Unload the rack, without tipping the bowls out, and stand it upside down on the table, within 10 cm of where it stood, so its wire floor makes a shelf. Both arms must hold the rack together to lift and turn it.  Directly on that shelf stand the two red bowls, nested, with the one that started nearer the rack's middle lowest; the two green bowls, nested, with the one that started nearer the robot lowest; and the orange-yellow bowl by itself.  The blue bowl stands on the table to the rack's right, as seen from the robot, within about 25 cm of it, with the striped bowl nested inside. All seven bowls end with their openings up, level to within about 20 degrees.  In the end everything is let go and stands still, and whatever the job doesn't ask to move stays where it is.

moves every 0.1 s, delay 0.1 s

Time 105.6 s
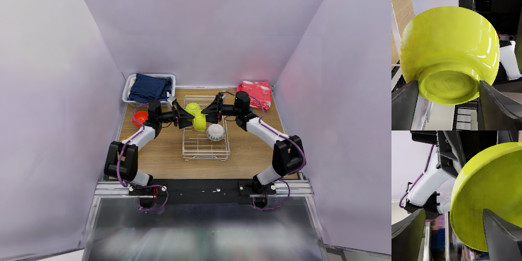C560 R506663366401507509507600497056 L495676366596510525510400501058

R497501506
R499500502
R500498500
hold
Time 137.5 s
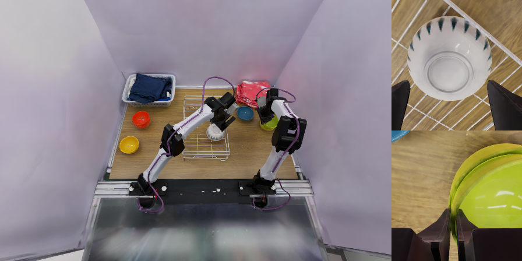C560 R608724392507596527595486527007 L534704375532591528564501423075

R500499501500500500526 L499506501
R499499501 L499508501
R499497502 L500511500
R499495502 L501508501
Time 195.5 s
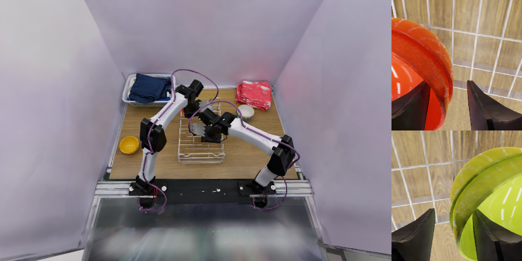C560 R523702351480596521504479598036 L492699391521595523507522403036

L500494499
R501498499 L499486498
R501497499 L497479497
R501495499 L494468495
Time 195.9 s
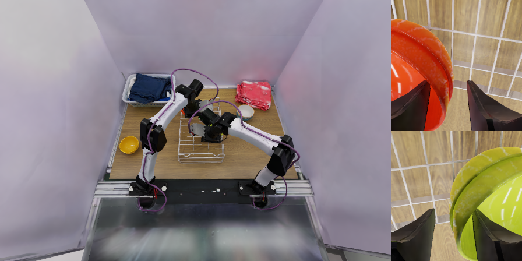C560 R523702351480596521504479598036 L492696391523594524507523403036

R501493499 L491464491501500500500
R501487499 L480469484500501501500
R501481499 L470479478499502502500
R502476499 L460489473498503503500
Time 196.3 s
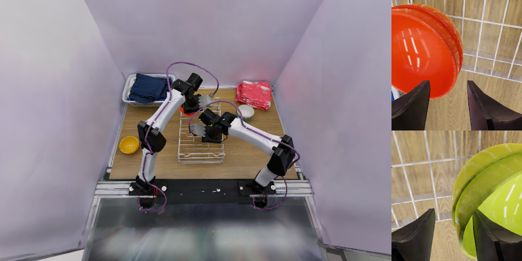C560 R524702350481596520503480598036 L491686389525593527507526404036

R503476498 L454496473498504504500
R505478497 L457503477498504504500
R507476496 L460508482498505504500
R508474496 L462512484498505503500
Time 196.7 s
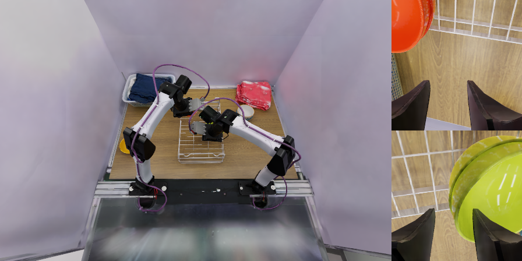C560 R524697350481596520503480598036 L477683378523594525505524403036

R509471496 L461513483498505503500
R514473494 L459511482498505502500
R519476493 L460508481499504502500
R523479491 L460509481499504502500
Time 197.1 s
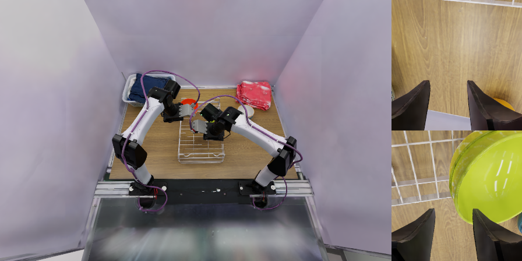C560 R526692349481596520503480598036 L466685372521595522503522402036

R527481492 L460511480498503502500
R529486492 L460512480497503502500
R530491491 L460513479497502502500
R533497489 L460513478496501502500
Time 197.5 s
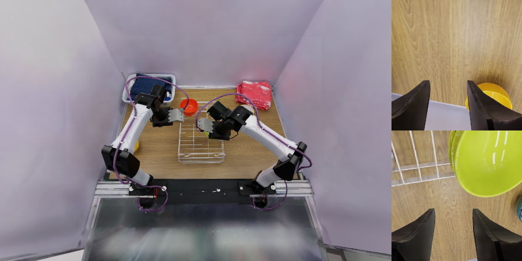C560 R532685347479595523506477597036 L453685366520595523504522403036

R534501488497498499500 L460514476496500502500
R534502487497498499500 L460514475495499501500
R533502487498497499500 L461518473494498501500
R532502486498496499500 L461521472493497500500
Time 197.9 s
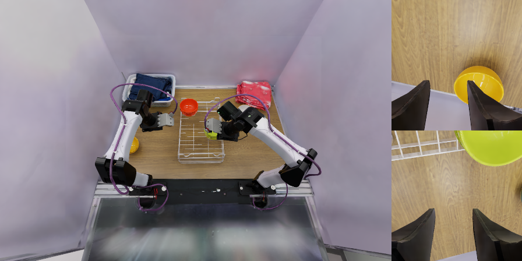C560 R541684345480595524507477597036 L440687359519595524508523403036

R531503486498496499500 L464523473493496500500
R531503487497497500500 L466528474493495500500
R530504487497497500500 L469532476494495499500
R530504487497497500500 L470535478494494499500
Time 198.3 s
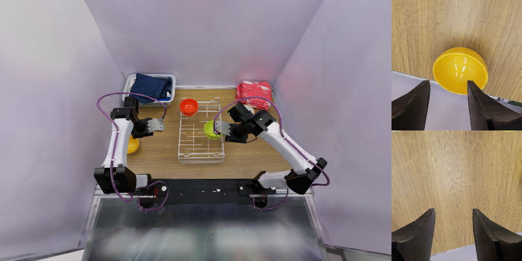C560 R552683342480595524507477597036 L427693350516596522517520403036

R528504486497496499500 L470536482496493499500
R527504486497495499500 L470536484497493499500
R525505487497495499500 L471536485498493499500
R518506489496496500500 L479527490499496499500
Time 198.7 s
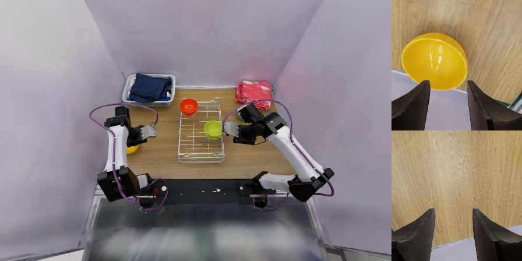C560 R560682340480595525507476597036 L418701345514597521527517405036

R514506490496496500500 L482524492499496499500
R510506491496496500500 L484522493499497498500
R510506491497496500500 L484524491498496498500
R509506491497496500500 L485523491497496498500
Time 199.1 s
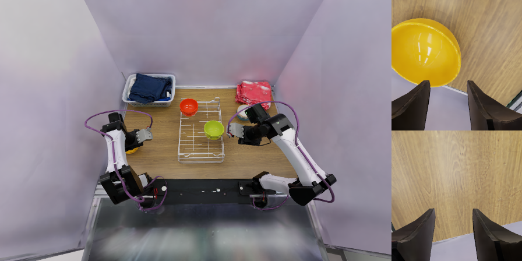C560 R564682339480595524507477597036 L412706342513596523534518408036

R508505491497497501500 L489521492498497498500
R506506492497497501500 L492518494498498498500
R505506493496497501500 L494517493497499498500
R505507493496497500500 L495515494497499498500
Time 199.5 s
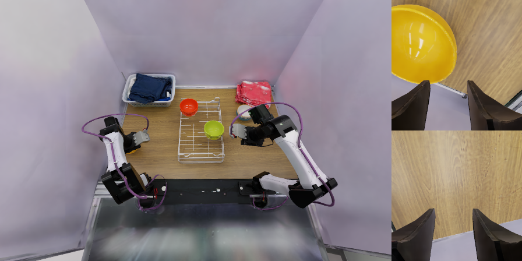C560 R567682338480595524506477597036 L408710340511596524539518410036

R505506493496497500500 L495515493497499497500
R505506493497497500500 L495516492497499497500
R506506493497498501500 L495517492497499497500
R504505493497498501500 L497515493496500497500
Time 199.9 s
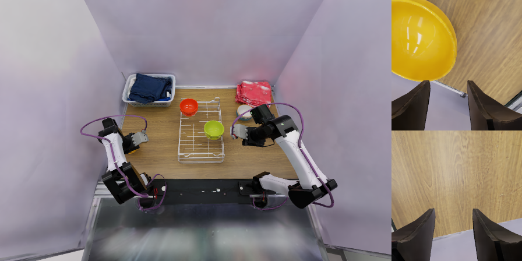C560 R568682337480595524505477597036 L406712339511596525541519411036

R503506493497498501500 L499513495496500497500
R500506494497497501500 L501512496496501497500
R500506495497498501500 L502512496496501497500
R500506495497498501500 L502512495496501497500
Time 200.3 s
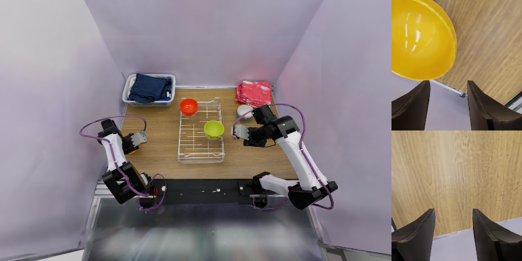C560 R569682337480595524505477597036 L405712339510596526542519411036

R500506495497498501500 L502512495496501497500
R500505495497498501500 L502511495496501497500
R499503497 L501507496497500498500
R499501498 L501503498
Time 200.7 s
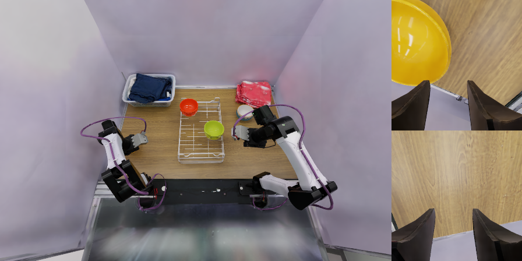C560 R569683336479596521504479598036 L405715338512597523541516410036

hold
hold
hold
L500503502
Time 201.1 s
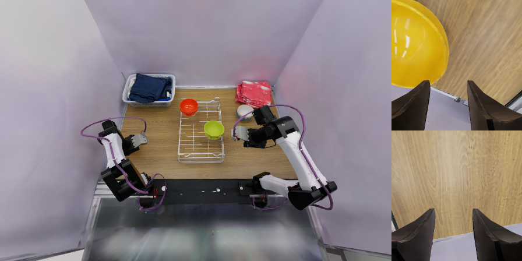C560 R569683336479596520503480598036 L405715338513597522541515410036

L501507503
L502515506
L502520508
L502517509
L501514510
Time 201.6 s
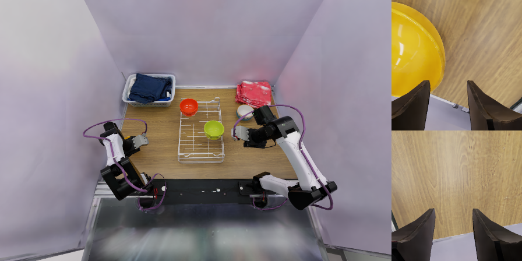C560 R569683336479596520503480598036 L406720338514597521542513410036

L501511510
L501511508
L502510507
L501509507
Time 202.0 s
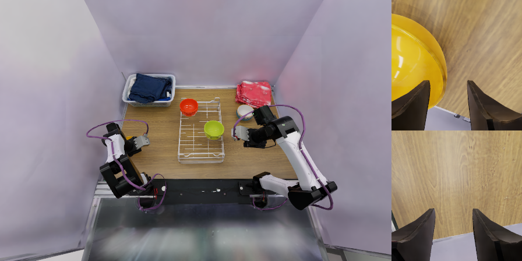C560 R569683336479596520503480598036 L406724339513597521541514410036

L501508506
L502509506
L502507505
L502504505
